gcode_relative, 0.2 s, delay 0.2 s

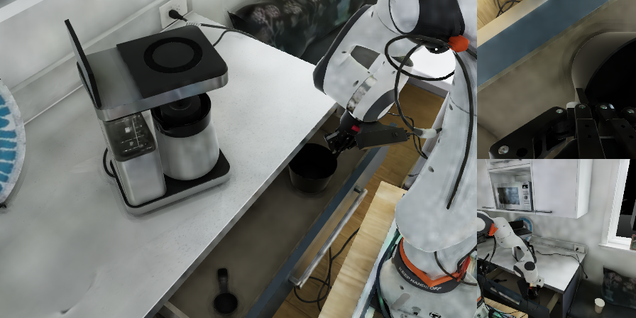R 291 -270 117, 23 13 -96, 58 78 24, 4. Camera 96 567 1057, 33 -56 -76, -86 -51 0

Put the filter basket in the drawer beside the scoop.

G91 G1 X0.2 Y0.6 Z0.0 A0.0 B0.0 C0.0 S0.2
